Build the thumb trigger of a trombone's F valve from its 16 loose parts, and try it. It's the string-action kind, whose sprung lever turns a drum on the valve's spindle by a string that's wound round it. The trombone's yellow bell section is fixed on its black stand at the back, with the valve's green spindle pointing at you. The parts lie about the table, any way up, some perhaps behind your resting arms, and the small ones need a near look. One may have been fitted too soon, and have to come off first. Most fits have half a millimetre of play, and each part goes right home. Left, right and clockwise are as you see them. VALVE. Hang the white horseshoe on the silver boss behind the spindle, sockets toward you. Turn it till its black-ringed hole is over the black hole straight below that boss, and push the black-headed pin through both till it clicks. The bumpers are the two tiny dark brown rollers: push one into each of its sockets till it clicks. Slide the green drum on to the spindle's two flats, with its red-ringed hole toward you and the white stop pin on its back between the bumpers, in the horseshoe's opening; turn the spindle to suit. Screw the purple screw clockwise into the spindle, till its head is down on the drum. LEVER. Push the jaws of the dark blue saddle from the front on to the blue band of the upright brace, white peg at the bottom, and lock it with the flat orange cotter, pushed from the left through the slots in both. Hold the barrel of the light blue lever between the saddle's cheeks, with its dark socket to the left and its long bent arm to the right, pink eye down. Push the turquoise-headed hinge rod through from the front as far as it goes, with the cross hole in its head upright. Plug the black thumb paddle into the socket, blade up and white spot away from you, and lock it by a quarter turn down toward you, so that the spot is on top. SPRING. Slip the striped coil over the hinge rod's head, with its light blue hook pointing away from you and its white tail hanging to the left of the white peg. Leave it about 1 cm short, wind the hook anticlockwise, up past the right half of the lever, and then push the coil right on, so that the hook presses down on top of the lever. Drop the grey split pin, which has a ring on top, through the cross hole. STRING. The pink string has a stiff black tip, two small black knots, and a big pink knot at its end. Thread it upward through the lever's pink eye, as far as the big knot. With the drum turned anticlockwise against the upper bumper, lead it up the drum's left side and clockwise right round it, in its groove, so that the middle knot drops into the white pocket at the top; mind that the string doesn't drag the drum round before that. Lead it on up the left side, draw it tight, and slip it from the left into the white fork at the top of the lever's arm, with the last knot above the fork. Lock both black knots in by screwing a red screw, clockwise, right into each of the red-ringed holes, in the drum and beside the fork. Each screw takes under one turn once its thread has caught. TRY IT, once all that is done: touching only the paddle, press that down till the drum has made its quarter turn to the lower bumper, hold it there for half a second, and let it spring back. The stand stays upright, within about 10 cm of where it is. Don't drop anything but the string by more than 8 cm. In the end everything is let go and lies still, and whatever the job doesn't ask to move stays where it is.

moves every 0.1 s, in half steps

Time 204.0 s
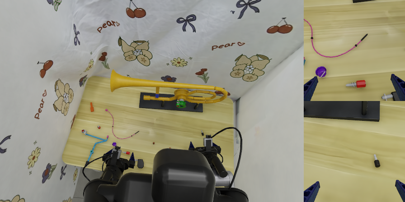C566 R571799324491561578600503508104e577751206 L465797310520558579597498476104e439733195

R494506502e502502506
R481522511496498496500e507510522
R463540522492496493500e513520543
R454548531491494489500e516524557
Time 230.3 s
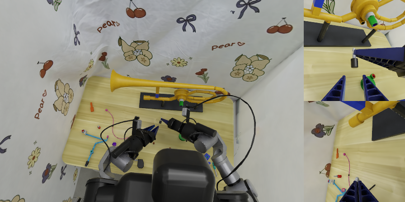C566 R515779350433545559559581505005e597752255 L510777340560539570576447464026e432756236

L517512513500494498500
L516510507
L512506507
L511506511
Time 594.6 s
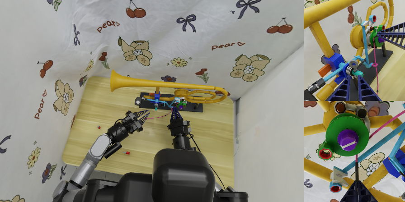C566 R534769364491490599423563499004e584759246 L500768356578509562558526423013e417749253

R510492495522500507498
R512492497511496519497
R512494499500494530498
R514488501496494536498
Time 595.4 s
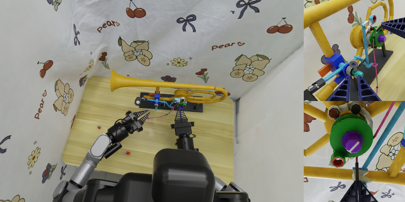C566 R540766364491483598402522495004e589757250 L500768356578509562558526423013e417749253

R512486499498492538497
R512478499498494530497
R512470499498496524497
R512454495501498514497
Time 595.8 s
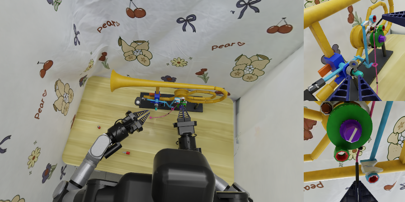C566 R543761364491483598400501491004e591756249 L500768356578509562558526423013e417749253

R510442495
R512436495501502512497
R514434495501506522497
R514436493500508530497
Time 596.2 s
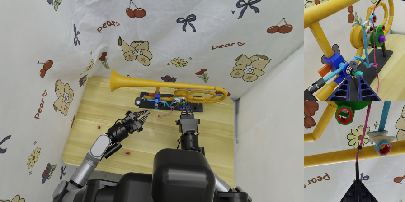C566 R546748363496483598401491495004e592756245 L500768356578509562558526423013e417749253

R514436495500510534497
R516436495502510534497
R516434495502510536497
R518436499502504534497
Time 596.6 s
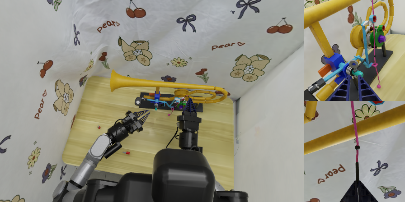C566 R549736363507483598406466501004e586758243 L500768356578509562558526423013e417749253

R520436503504498532497
R522436505504496530497
R518434505504494532497e513496521
R518432505506494532497e516494525
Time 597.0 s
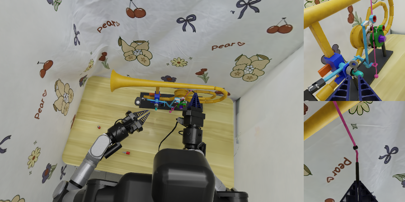C566 R554724364508484598416445498004e586758245 L500768356578509562558526423013e417749253

R520434505506496530497
R512460501503498518497
R504482498
hold
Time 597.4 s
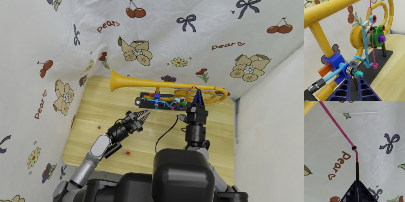C566 R556718364508483598423437495004e587758247 L500768356578509562558526423013e417749253

hold
hold
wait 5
R526512496500506500497
R552522495500514500498
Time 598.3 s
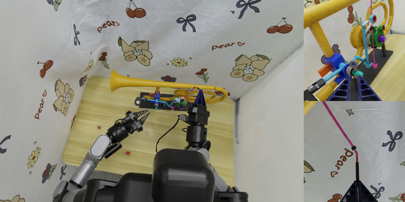C566 R559719364511482598423436498004e587758246 L500768356578509562558526423013e417749253

R560530494498516498497
R560530494498516498498
R560532494500518500498
R558536494500518500498
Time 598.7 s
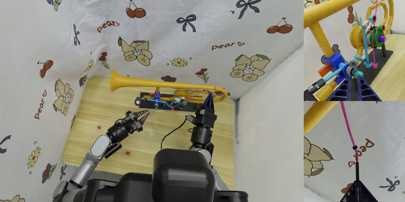C566 R572724362523482596423437507004e588758242 L500768356578509562558526423013e417749253

R552544495498516500497e505498490
R548548493498516500498e506498494
R544552493500516498498
R544554495500516498498
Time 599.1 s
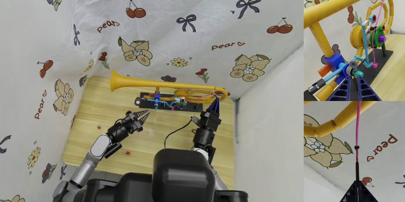C566 R582734361535482592424437516004e588758240 L500768356578509562558526423013e417749253

R540558495496514500498
R538556496494512502497
R534560498488508505498
R530562500486502505498
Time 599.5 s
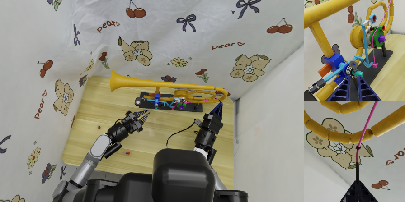C566 R590746360541488590427436525004e588758238 L500768356578509562558526423013e417749253

R526562500486500505498e520494493
R526564500486500505498
R516564501486500505497
R510566499484500505497
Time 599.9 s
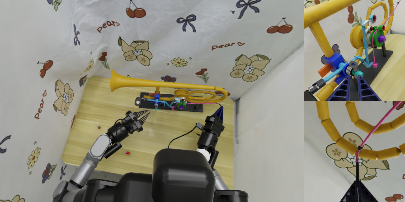C566 R594759360542499591430436532004e590757237 L500768356578509562558526423013e417749253

R502566500486500507498
R496568502486500507498
R492572503484498507497
R490568505486498507497
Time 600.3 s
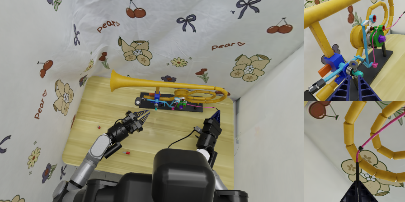C566 R594773360541511590433436538004e589757237 L500768356578509562558526423013e417749253

R482568505484492505498
R472570508482486505497
R482544505488490503498
R480542505488488505498
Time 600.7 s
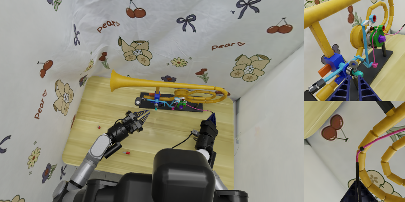C566 R590785362534522592433438540004e589757238 L500768356578509562558526423013e417749253

R470556508486482505498
R478544505488486503497
R470540504486492505498
R454544503480494505498
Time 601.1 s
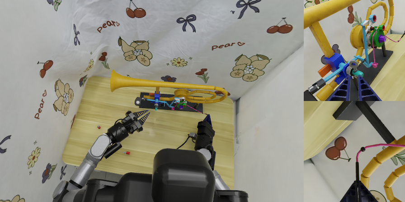C566 R584795362525533591431440541004e591757239 L500768356578509562558526423013e417749253

R462534502486496505498
R460526503486496505497
R444538502476494506498
R456522503486494505498
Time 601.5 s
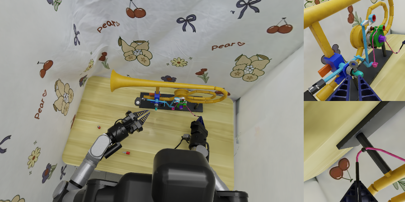C566 R575802363521546587432443546004e589757243 L500768356578509562558526423013e417749253

R458514505486486503497
R444520504478476503498
R434508500484480503498
R430504494490486501498
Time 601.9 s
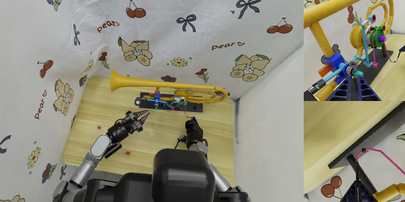C566 R564805363509556582427448544004e590757247 L500768356578509562558526423013e417749253

R450504495494492502498
R453498493500496500498
R439496488
R449500489
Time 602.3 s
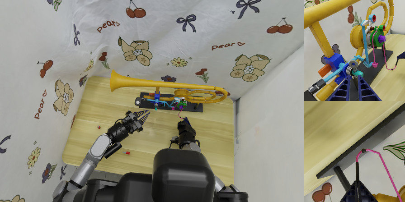C566 R553804361507556582426448542004e586758248 L500768356578509562558526423013e417749253

R460496495503486490497
R452488495509476479497
R442484496511472477498
R442484496513472477497
